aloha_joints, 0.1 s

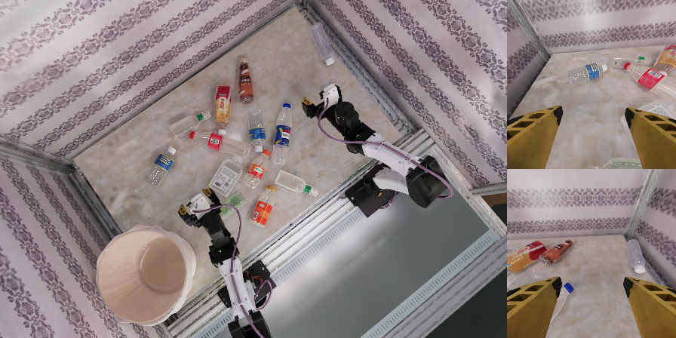R joints 5 69 31 18 9 4, 380 -303 176, 93 -9 -35, -9 -100 0, 79. L joints -17 63 27 8 -16 -3, 341 257 149, 89 4 -45, 1 -100 -8, 81. Camera 148 148 1368, 12 -9 -99, -61 -80 0
[-0.289, 1.097, 0.476, 0.133, -0.280, -0.057, 0.87, 0.080, 1.206, 0.540, 0.311, 0.149, 0.067, 0.85]

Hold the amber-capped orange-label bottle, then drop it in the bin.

[-0.354, 1.007, 0.538, -0.163, -0.238, -0.003, 0.86, 0.102, 1.161, 0.655, 0.016, 0.061, 0.192, 0.85]
